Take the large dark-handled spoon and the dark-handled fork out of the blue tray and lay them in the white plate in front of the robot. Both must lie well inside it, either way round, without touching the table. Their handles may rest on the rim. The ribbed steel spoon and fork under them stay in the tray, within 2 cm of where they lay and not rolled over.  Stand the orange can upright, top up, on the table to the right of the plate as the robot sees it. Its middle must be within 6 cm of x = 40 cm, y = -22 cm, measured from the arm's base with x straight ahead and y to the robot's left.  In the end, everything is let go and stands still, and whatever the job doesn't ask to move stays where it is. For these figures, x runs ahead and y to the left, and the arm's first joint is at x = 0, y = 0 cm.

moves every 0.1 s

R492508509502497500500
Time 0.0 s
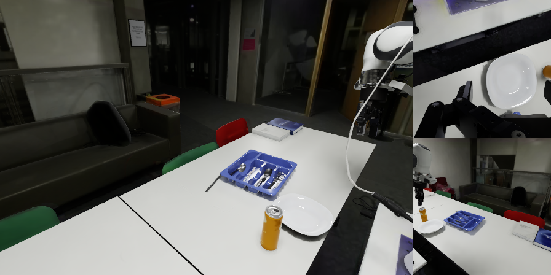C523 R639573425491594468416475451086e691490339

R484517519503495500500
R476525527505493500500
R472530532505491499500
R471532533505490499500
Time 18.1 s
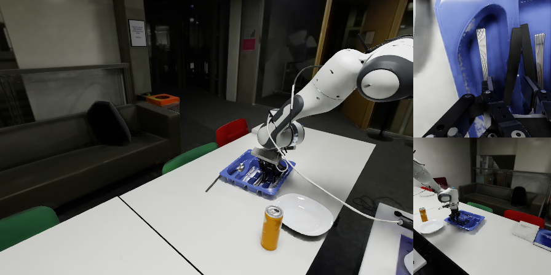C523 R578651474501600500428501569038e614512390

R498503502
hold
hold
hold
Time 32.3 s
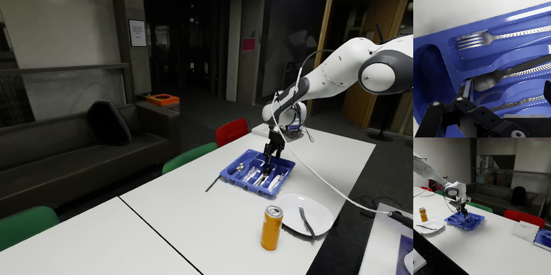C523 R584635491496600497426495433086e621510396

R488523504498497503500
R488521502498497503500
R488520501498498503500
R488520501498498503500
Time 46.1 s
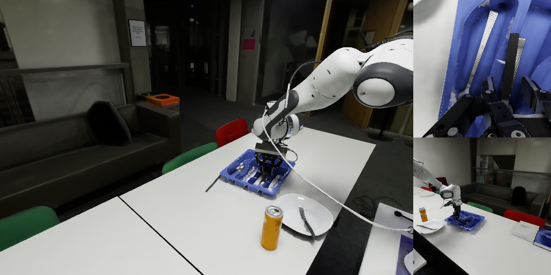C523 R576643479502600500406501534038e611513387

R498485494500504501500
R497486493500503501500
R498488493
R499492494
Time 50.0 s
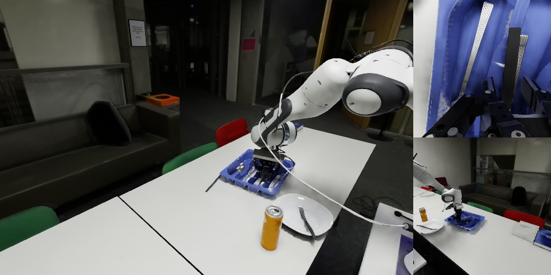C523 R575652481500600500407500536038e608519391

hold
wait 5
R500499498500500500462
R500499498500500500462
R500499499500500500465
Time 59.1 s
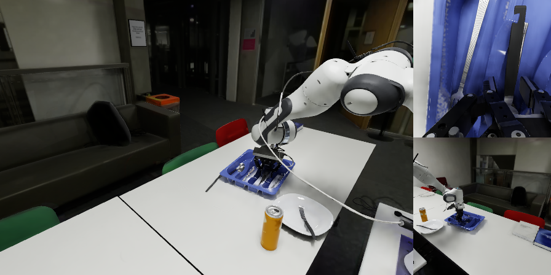C523 R576652485501600500408501539035e609520393

hold
hold
hold
R499499500500500500466
R499499500500500500466
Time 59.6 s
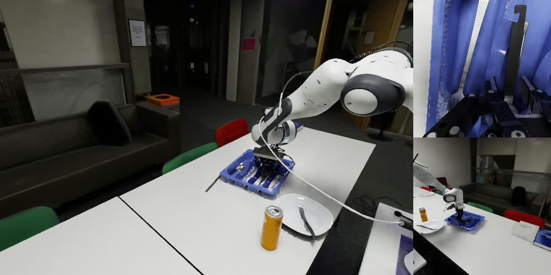C523 R576652485501600500408501539027e608520393

R499499500500500500469
R499499500500500500479
R500499500500500500487
R500499500500500500487
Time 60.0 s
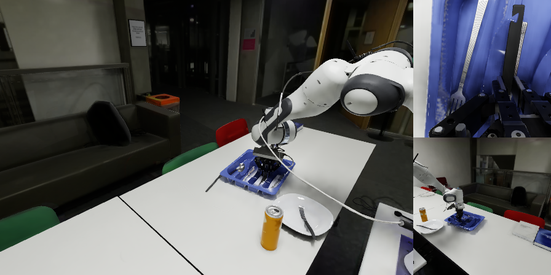C523 R576652485501600500408501539014e609520393

R500499500500500500487
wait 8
R500497500
R500494500
R500490500
R500487500
R501483499
R502480498
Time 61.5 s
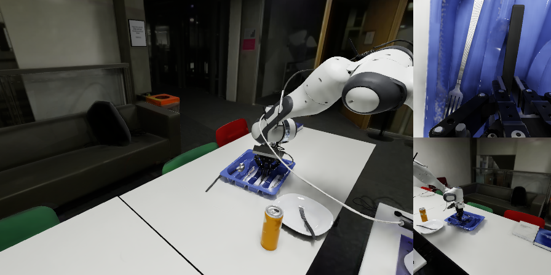C523 R575649486499600501408499539014e609519393

R503484497
R504488495
R506493493498500497490
R506496493498499497490
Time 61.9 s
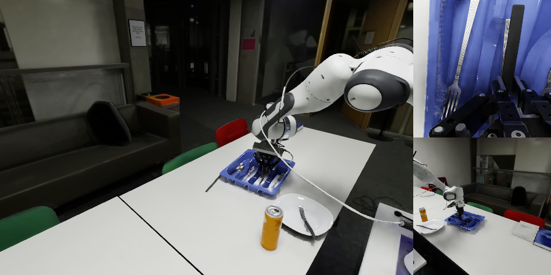C523 R574647487498600501408498539014e610517393

R506497492498499497490
R506497493498499497490
R506496494499500497490
R504497495
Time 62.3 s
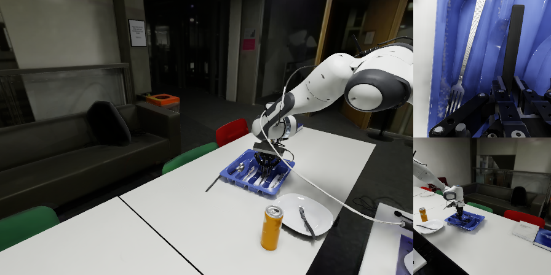C523 R575646485500600500407500538014e610517392

R503498497
R501499498
hold
hold
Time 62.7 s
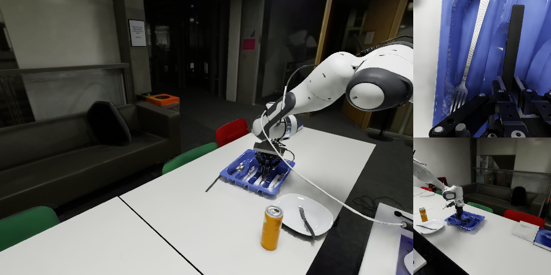C523 R576646485501600500408501539014e610516391

hold
hold
R500495501
R500490501
R499482500
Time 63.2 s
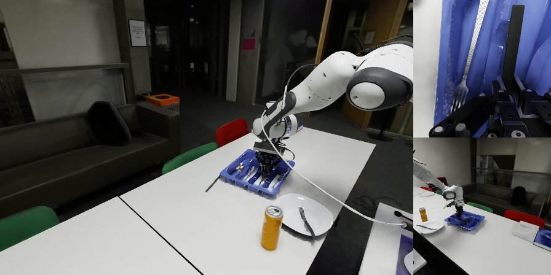C523 R576644485501600500408501539014e611516391

R499475500
R499462497
R499451494
R501455480500499501490
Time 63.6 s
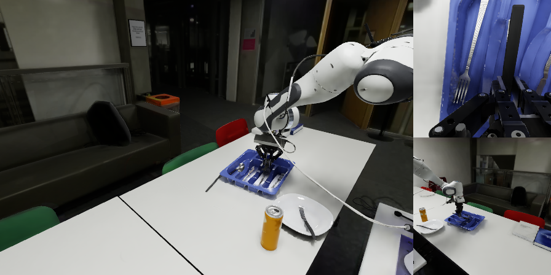C523 R576634485502600501408502539014e614511388

R503462467499498501490
R504476466
R505488459499497501490
R506496456500497501490
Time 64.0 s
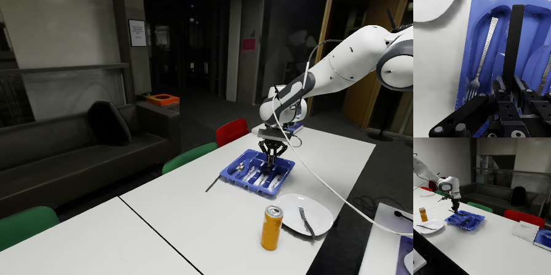C523 R578627475502600499407503537014e620503382

R506499462501497501490
R505500461503497502490
R505499461503497503490
R504497467503497503490
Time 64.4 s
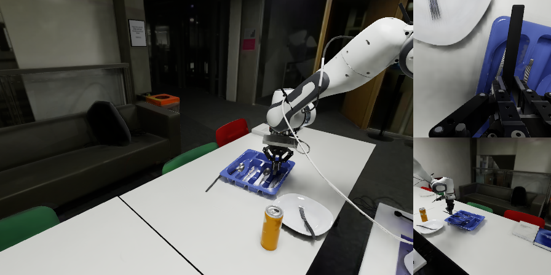C523 R580628463504600498406504534014e625498377

R504496464503497503490
R504495462503497503490
R503495467503498504490
R502495464503498504490
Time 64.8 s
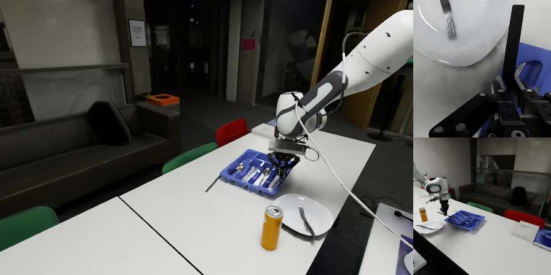C523 R583629451505600499405505531014e633493373

R503494463503498504490
R502494469503498504490
R501494466503498505490
R501494464502498505490
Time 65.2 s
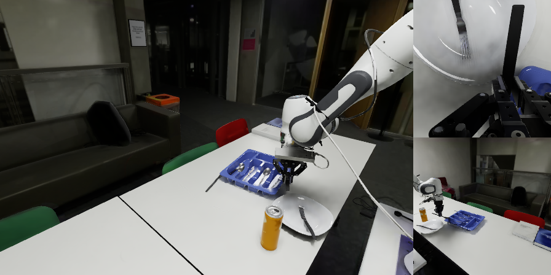C523 R586629439506600500404506528014e642489371

R500493469502498505490
R499493466502498506490
R499493464502498506490
R498493469502499506490
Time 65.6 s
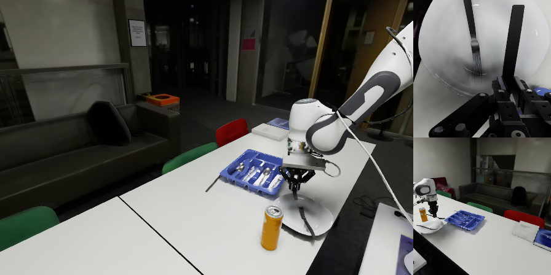C523 R588630427507600501403506525014e652486372

R497496465501499506490
R496498463501498506490
R496499470501498506490
R495511477501499505490
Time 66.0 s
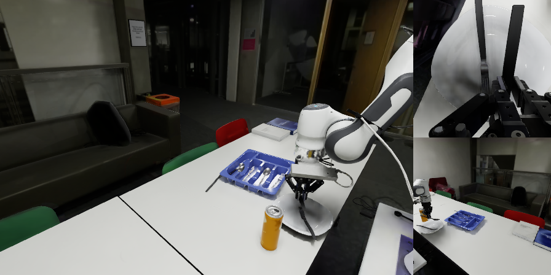C523 R590631415505600501403505522014e659485372

R495521485502500505490
R495524492502501504490
R494528499502502503490
R492528506502501502490
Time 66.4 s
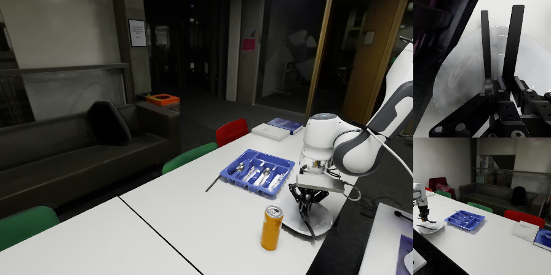C523 R591637408502600500403502523014e656486371

R491526512503500501490
R491524516504500500490
R491520517504499500490
R490516518504499501490
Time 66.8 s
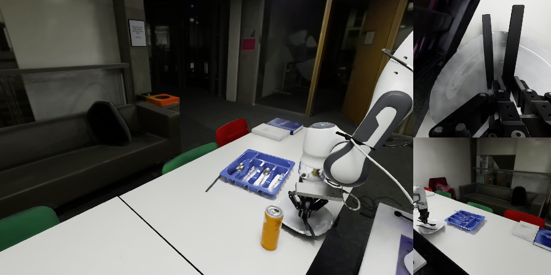C523 R591644407502600499403503523014e645487368

R490512519504499501490
R490511519504499501490
R491510520504500502490
R491510519504500502490
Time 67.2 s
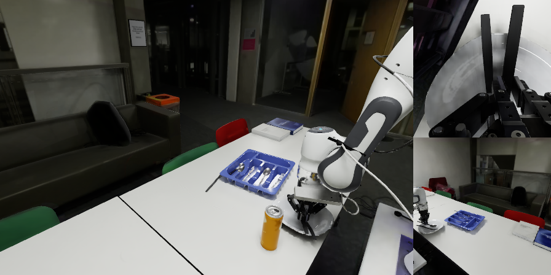C523 R591647407503600500403503523014e640489367

R492509519504500502490
R492507519503500502490
R491504518503500502490
R491502518503500502490
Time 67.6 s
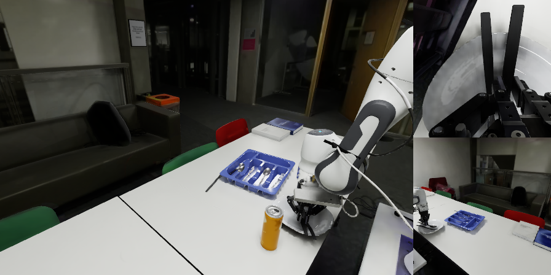C523 R591648407503600500403503523014e637490367

R491501518503500502490
R491501517503500502490
R493502515
R496502510
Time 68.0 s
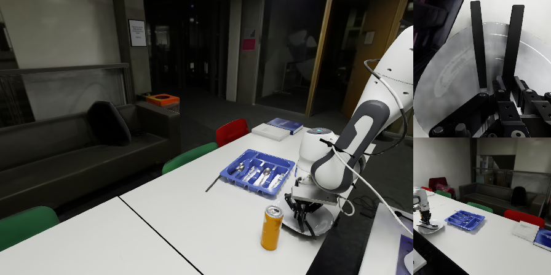C523 R589648411501600502403501523014e635490367

R498502505
hold
hold
hold
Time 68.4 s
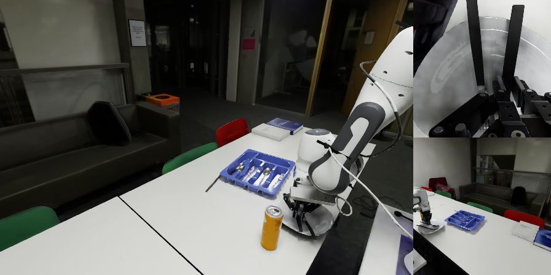C523 R589649412502600503403501523014e634491367

R500498499
R500498499
R500498499
R500498499
R500498499
R500498499
R500498499
R500498499500500500514
R500498499500500500509
R500499499500500500509
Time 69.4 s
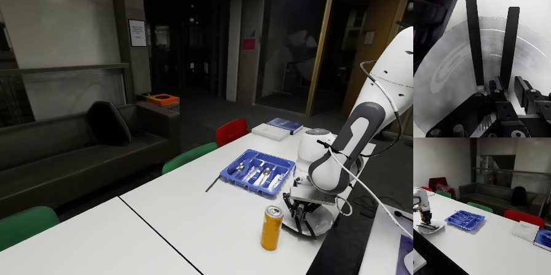C523 R589649412501600503403501523022e634491367

hold
R501500498
R502500498
R502500498
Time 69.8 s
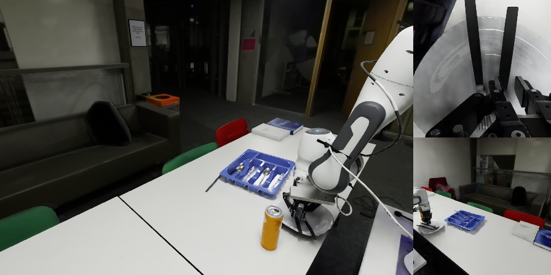C523 R589649412501600503403500523022e634491367

R502500498
R502500498
R501500498
hold
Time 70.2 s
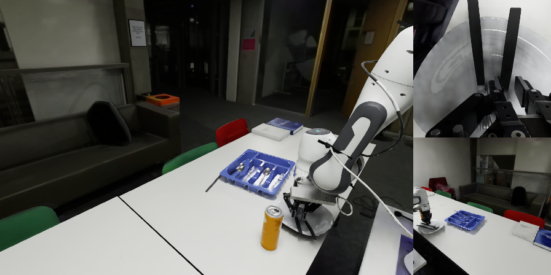C523 R589649412501600503403501522022e634491366

hold
hold
hold
hold
